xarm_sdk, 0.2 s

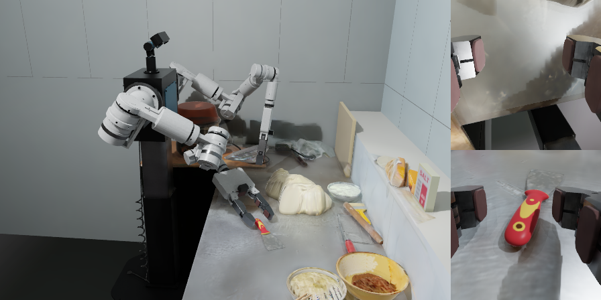R 517 -313 35, 59 -70 -41, -77 -64 -1, 87. L 500 142 113, -13 -21 -97, -10 -97 22, 101. Camera 520 -1774 871, -10 93 -34, 99 10 0
right.set_servo_cartesian([516.9, -313.0, 35.3, -179.1, -66.0, -51.1])
right.set_gripper_position(730)
left.set_servo_cartesian([499.9, 142.0, 113.1, 167.2, 5.8, -7.3])
left.set_gripper_position(842)

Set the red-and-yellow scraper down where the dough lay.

right.set_servo_cartesian([516.2, -316.4, 24.7, -179.9, -65.9, -50.9])
right.set_gripper_position(632)
left.set_gripper_position(838)
